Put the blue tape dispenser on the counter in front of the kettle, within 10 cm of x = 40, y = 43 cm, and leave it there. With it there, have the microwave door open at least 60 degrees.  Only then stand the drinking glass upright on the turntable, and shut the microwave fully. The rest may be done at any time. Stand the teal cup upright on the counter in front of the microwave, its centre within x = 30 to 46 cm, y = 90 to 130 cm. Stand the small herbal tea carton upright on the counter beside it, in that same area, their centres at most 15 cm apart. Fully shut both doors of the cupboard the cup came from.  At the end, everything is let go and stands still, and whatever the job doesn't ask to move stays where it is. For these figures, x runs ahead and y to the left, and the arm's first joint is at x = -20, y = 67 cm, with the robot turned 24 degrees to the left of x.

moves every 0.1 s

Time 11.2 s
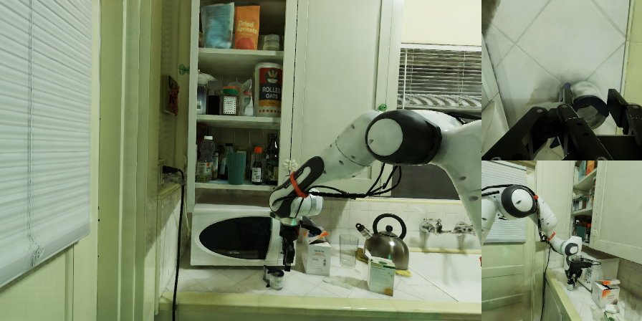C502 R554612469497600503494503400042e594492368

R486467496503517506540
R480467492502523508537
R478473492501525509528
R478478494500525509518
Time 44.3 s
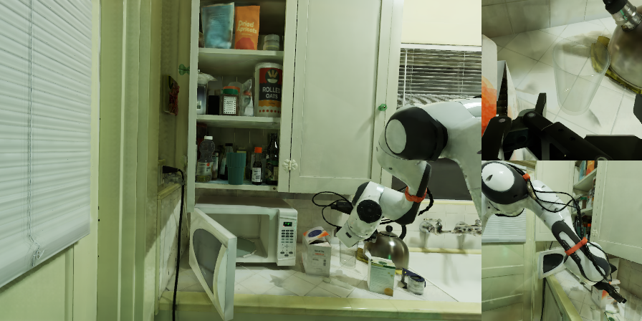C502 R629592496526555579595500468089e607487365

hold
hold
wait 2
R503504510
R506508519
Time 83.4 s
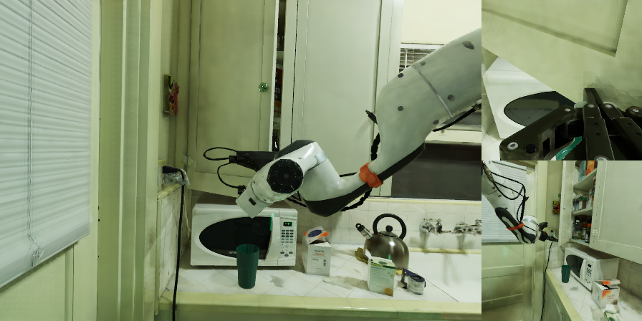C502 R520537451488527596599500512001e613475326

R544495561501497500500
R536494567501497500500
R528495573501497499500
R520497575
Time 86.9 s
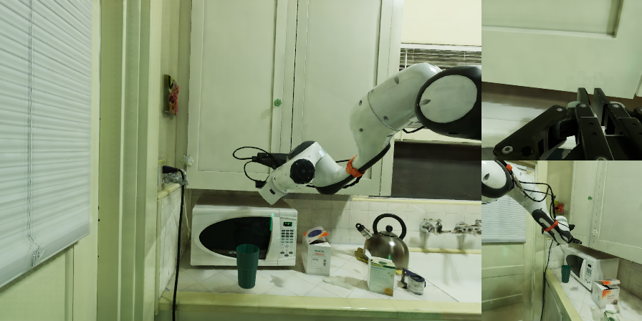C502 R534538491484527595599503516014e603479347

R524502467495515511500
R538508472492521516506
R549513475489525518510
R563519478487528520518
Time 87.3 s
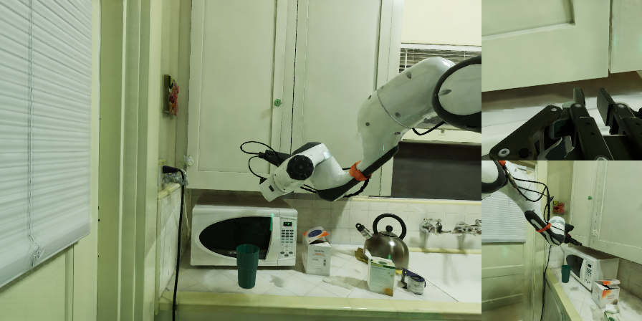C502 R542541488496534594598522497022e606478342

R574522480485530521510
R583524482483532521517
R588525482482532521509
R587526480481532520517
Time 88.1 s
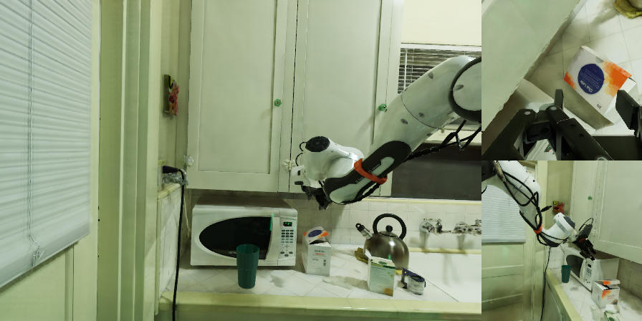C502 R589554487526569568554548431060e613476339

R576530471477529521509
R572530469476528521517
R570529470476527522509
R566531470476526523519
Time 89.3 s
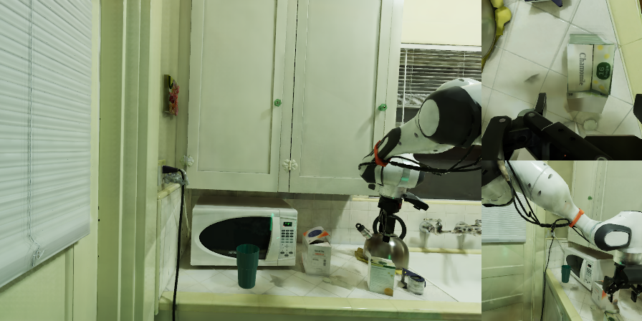C502 R647584471494599511460508409089e617481355

R496528492495502514500
R490517493496499510500
R487508494497497508500
R485502493498496506500
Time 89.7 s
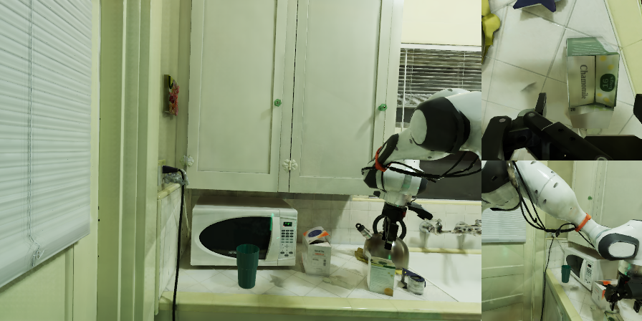C502 R649590471489599509456504410089e617483359

R485499493498496506500
R485499492498496506500
R485499491498496506500
R488499492499497505500
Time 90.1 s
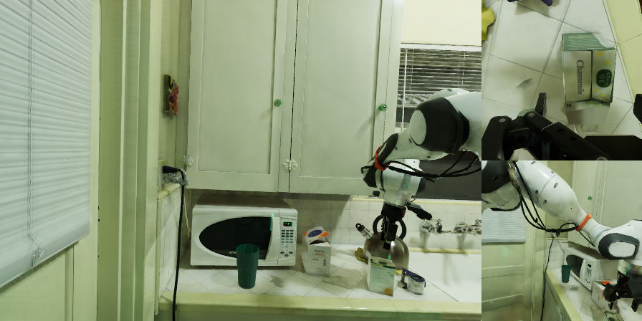C502 R647590471486599508457501410089e617483359

R492499494499498503500
R495498496
R498498497
R499497498
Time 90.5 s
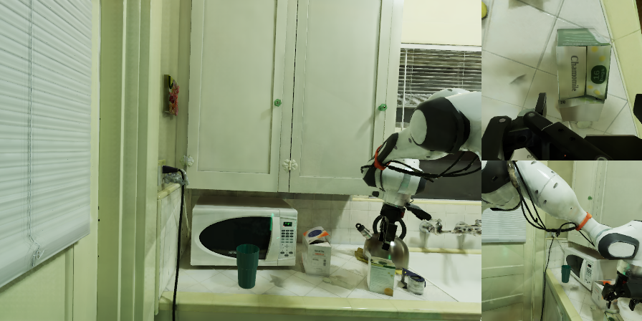C502 R646590470485599507459500409089e617483359

R500498498
R500499498
hold
R499501498
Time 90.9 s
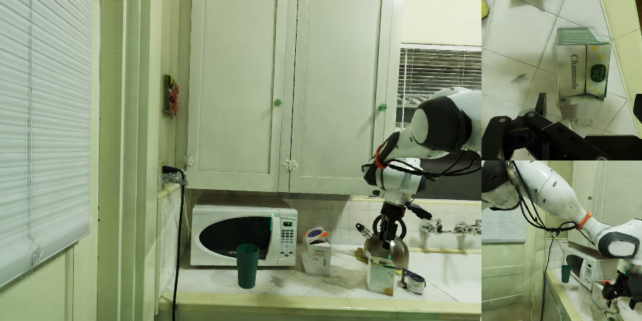C502 R646589470484598507459500409089e618483359

R499502498
R500502498
hold
hold
hold
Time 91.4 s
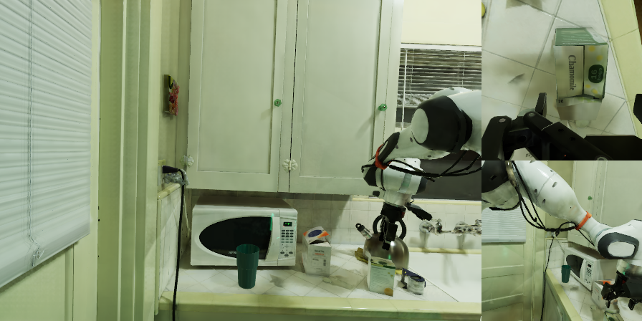C502 R645590469484598507459499409089e618483359

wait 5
R501512502501498500500
R501524502501496500500
R500542504501495500500
R500556506501494500500
R502561507500496499500
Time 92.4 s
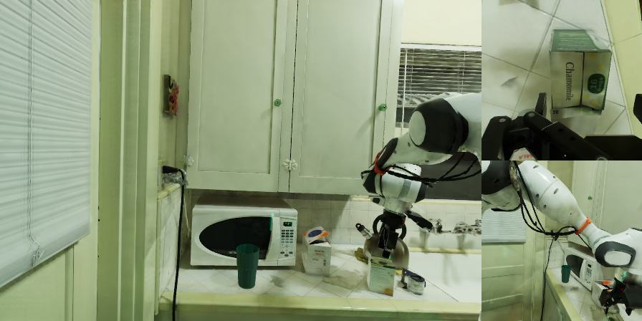C502 R645598468483598507463500407089e617484361

R503561508500497499500
R504549508
R503538509
R503523508
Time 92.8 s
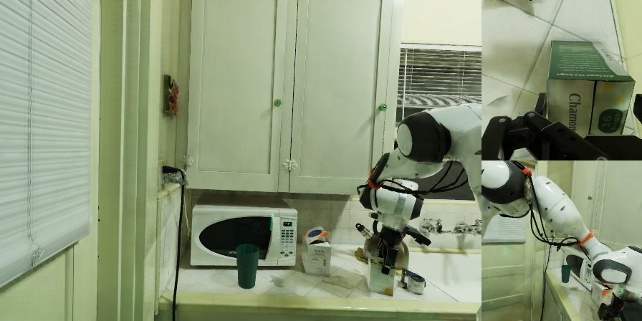C502 R645612468483598505464499407089e616489368

R503513508
R502506508501500500460
R502504508502500500460
R502504508501500500460
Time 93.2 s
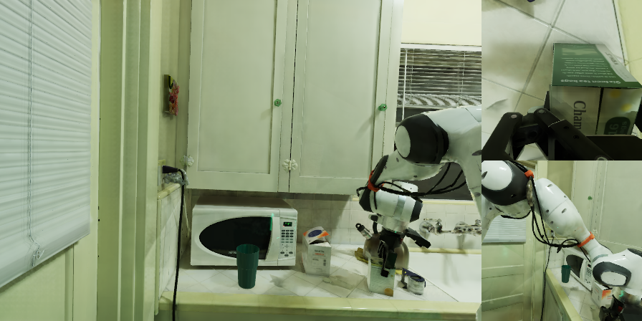C502 R645614468484599506464499407071e616489369

R502505508501499500460
R501505506501499500460
R501506506501499500460
R502496505500500500460
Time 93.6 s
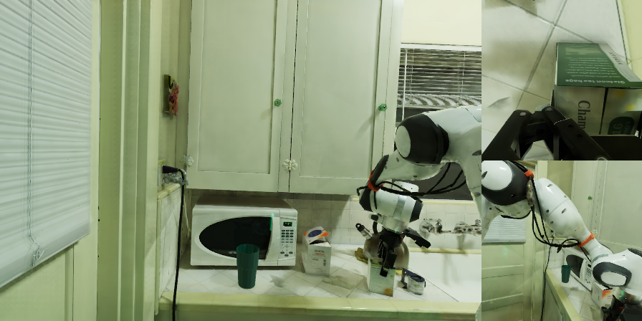C502 R645613469483598506464500407065e616489369

R502486505500500499460
R502481504
R501476502
R501480498
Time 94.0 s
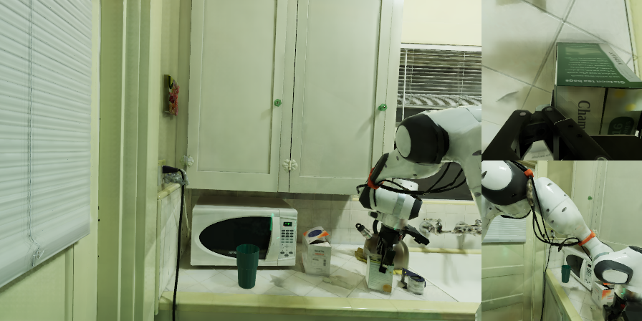C502 R645611471483598509465502406065e616489369

R501484495
R500488493497500500490
R501491492496501500490
R501492492496501500490
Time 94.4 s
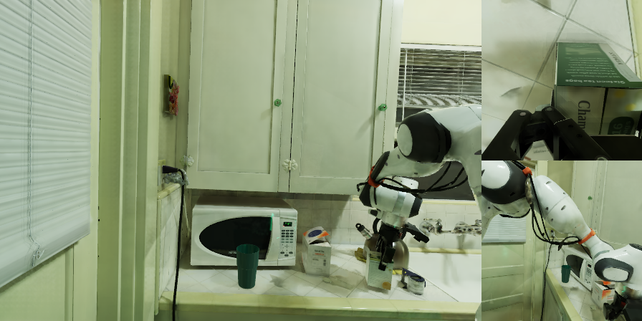C502 R645609472483598509465503406065e617489368

R501492492496501500490
R501492494
R501494496
R500496497
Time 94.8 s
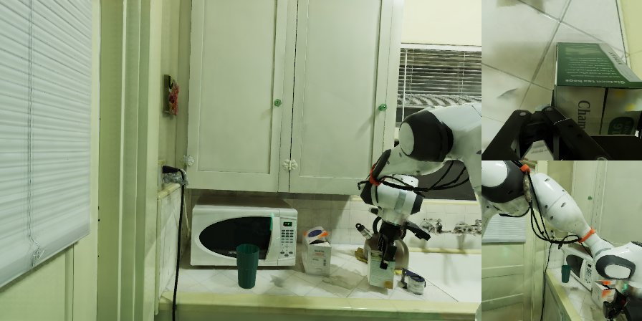C502 R646607470483598506464500407065e617488367

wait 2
R499502500
R499502500
R499502500
R499502500
R499502500
R499502500
R499502500
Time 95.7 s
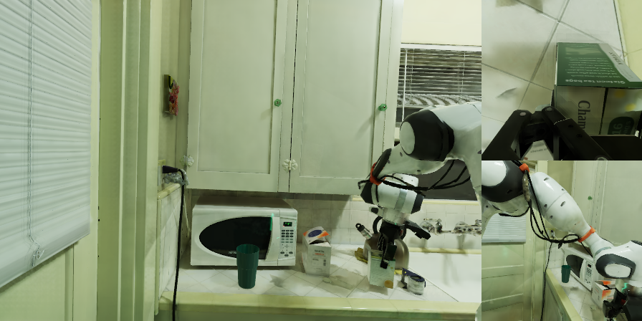C502 R645606470483598506464500407065e617488367

R500502500
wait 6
R489498501
R478496501501499499490
R454491500
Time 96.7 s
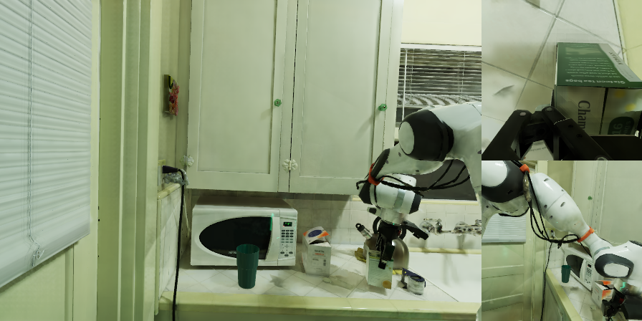C502 R642607470483598505464499407065e616487366

R435485499501498499490
R416480498502497500490
R406475496502496500490
R403475494502496501490
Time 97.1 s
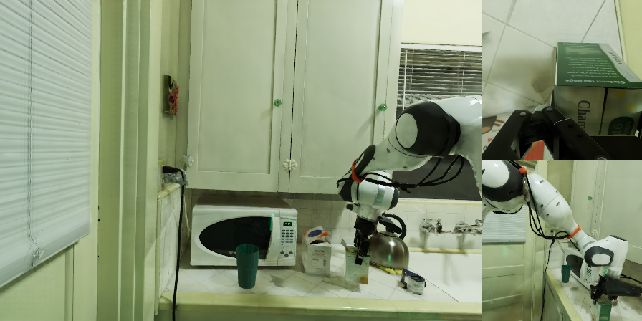C502 R618603471484599504468499405065e611485363

R404475493502496501490
R406478493502496500490
R408480494502496500490
R409484495502496500490
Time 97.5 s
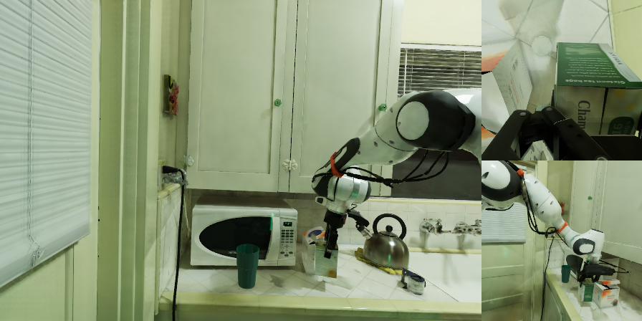C502 R588598469483598503472499404065e606484358

R409487497502496500490
R416493500502497500490
R422498502
R435508506501503499490
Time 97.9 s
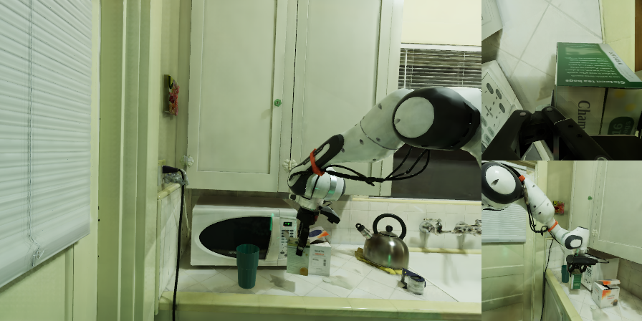C502 R562595465482598504476499403065e601484357

R445516508501506499490
R460525510501508499490
R470531511501509499490
R481536511501508499490
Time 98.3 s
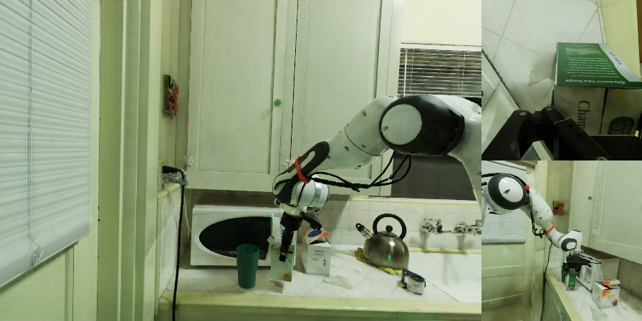C502 R549602465483599505469499405065e596487360

R488540510501506500490
R492535509501504500490
R494529508
R494517507
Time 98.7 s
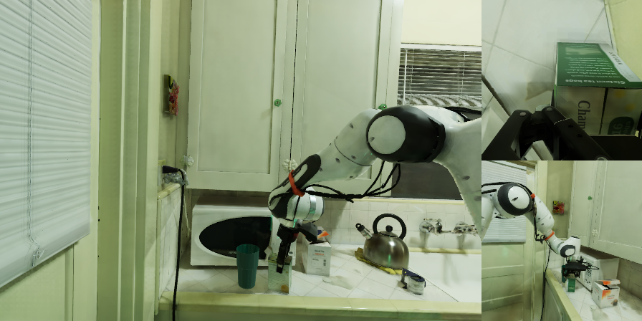C502 R548612466486599505466500406065e593491364

R494507507
R494503506501501503490
R494503506
R494503505e495504503
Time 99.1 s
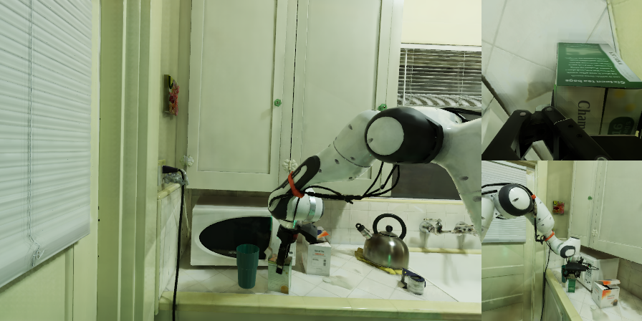C502 R548613467485599506465501406065e592491365

R494503505e496504503
R495503504
R497502503
R498502502
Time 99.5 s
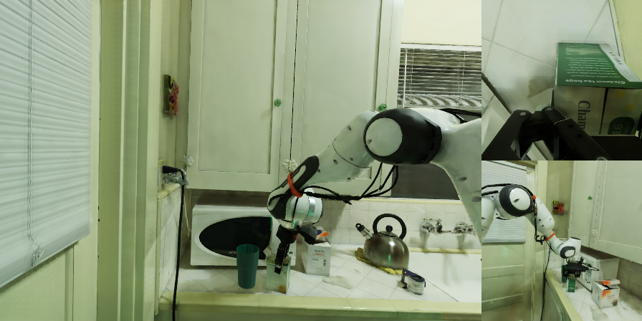C502 R547613467483598507464500407065e592491365

R499502501
R500502501
R501502500
R501502500
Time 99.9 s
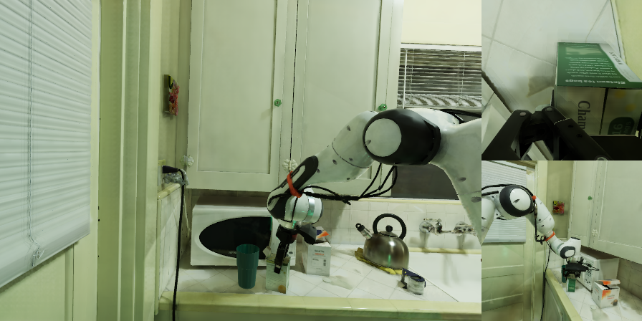C502 R546613468483598507464500407065e592492366

R501502500500500499525
R501502500500500499525
R501502500500500499525
R501501500500500500517
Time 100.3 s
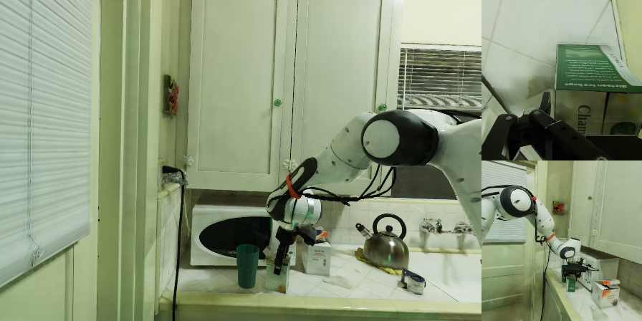C502 R547614468484598506465500406082e591492366

R501485501500500500507
R500471500
R500453499
R502440494
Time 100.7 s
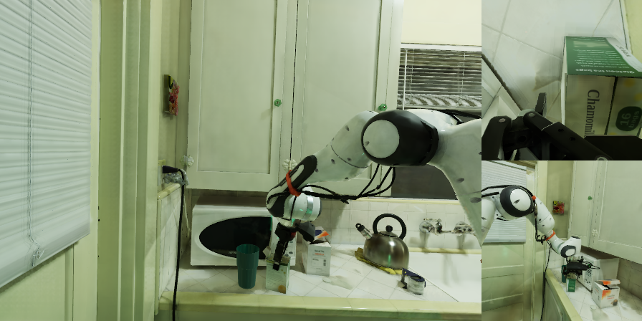C502 R545610470483598508465502406089e591491365

R506436486
R510438480497501499500
R517447469497501498500
R522456460497502498500
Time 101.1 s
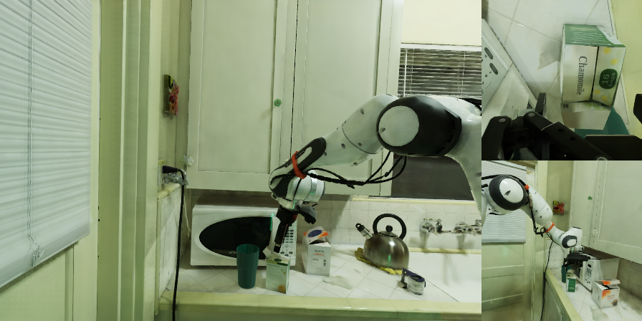C502 R546594469481598508466502406089e596486359

R529462447497502498500
R534464435497502498500
R534466433497501498500
R533467434498501498500
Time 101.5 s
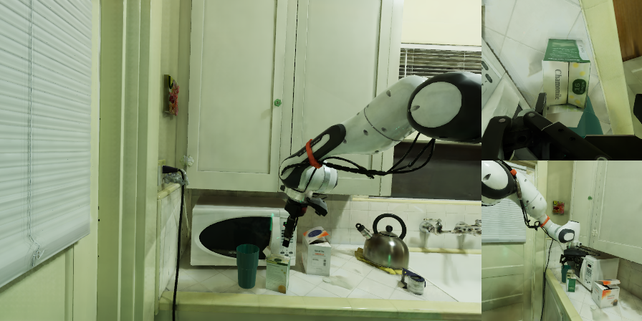C502 R552585459482598508466501406089e603480349

R528473444
R523480453498502498500
R517487464498502498500
R513493473498502498500
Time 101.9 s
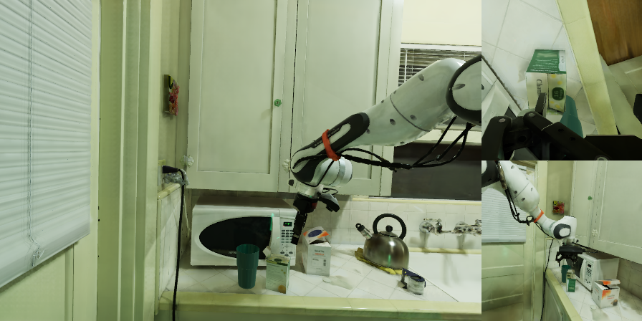C502 R556580450481598508465501406089e610477340

R511496480498501497500
R509497484498501497500
R509497485498501497500
R508496486499501497500
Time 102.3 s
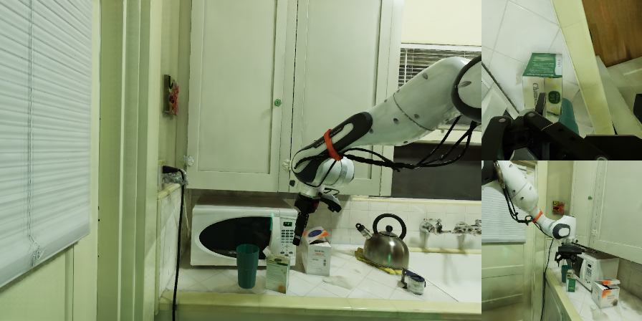C502 R558580448482598507465500406089e611476338

R507496488
R505496490
R503497493
R501498497
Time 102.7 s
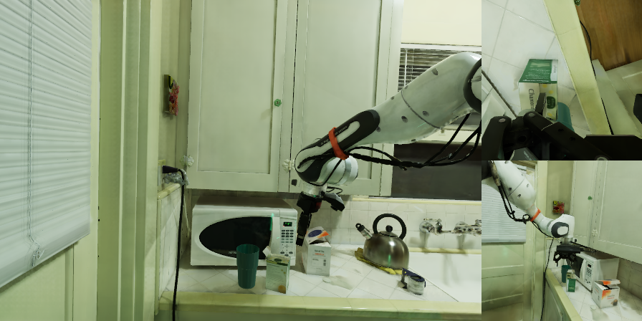C502 R559579445484598507465501406089e613476336

hold
R499501502
R498502503
R498502503
R499502503
R499502503
R500502503
R500502503
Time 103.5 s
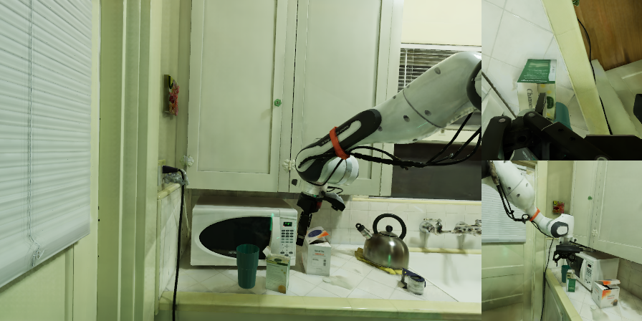C502 R559578444484598507465501406089e613476335

R500501503
R499501503
R499500504
R499499504
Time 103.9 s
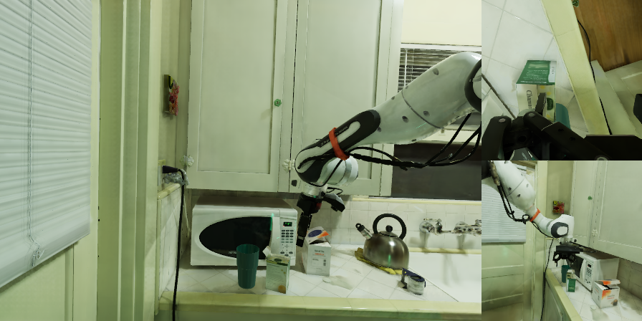C502 R559579444484599506465500406089e613476335

R499499504
R500499503
hold
hold
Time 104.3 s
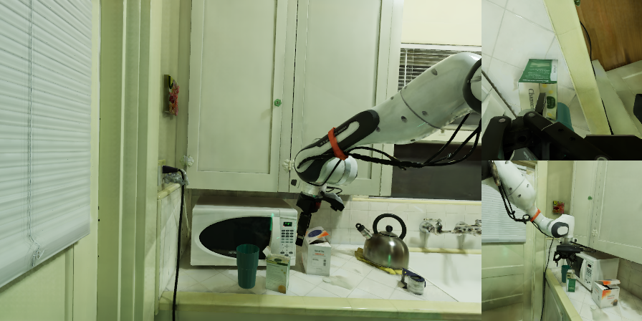C502 R559579445484599507465501406089e613476336

hold
hold
hold
hold
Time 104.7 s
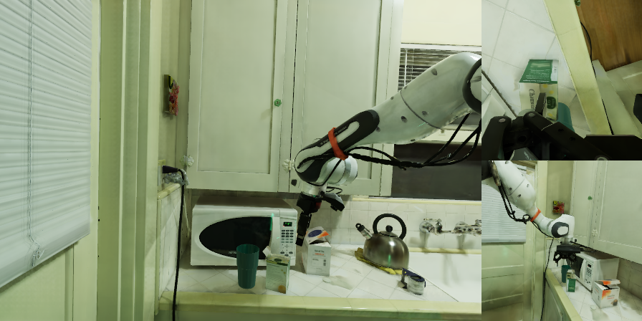C502 R559579445484599507464501407089e613476336

hold
hold
hold
hold
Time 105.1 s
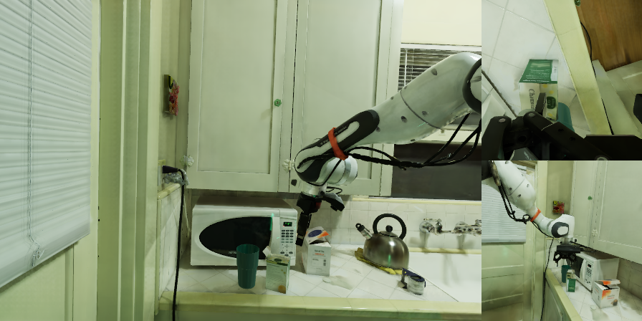C502 R559579445484599507464501407089e613476336

hold
hold
hold
hold
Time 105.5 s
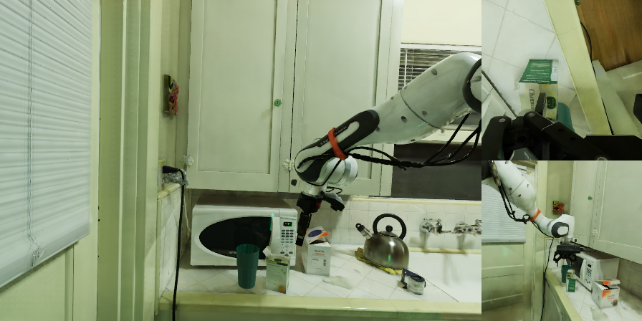C502 R559579445484599507464501407089e613476336

done
